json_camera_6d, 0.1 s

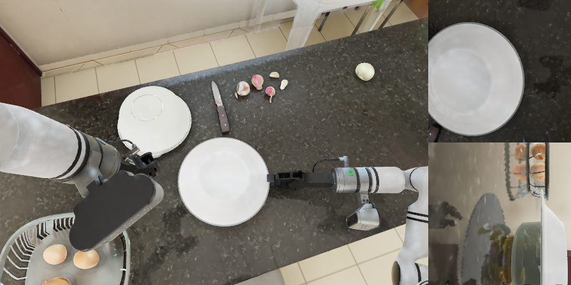R 140 91 616, -98 3 21, -20 -41 -89, 27. L -124 66 477, 18 25 95, -79 62 -1, 23. Camera 645, 0 -42 -91
{"right": {"position": [0.140, 0.091, 0.616], "rotation": [-0.065, 0.909, -0.411, -0.204, -0.415, -0.887], "gripper": 0.027}, "left": {"position": [-0.124, 0.066, 0.477], "rotation": [0.592, 0.746, -0.305, -0.786, 0.618, -0.013], "gripper": 0.023}}

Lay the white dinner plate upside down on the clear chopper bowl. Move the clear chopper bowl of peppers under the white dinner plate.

{"right": {"position": [0.167, 0.091, 0.615], "rotation": [-0.069, 0.910, -0.409, -0.213, -0.413, -0.885], "gripper": 0.028}, "left": {"position": [-0.124, 0.066, 0.477], "rotation": [0.593, 0.746, -0.304, -0.785, 0.619, -0.013], "gripper": 0.024}}
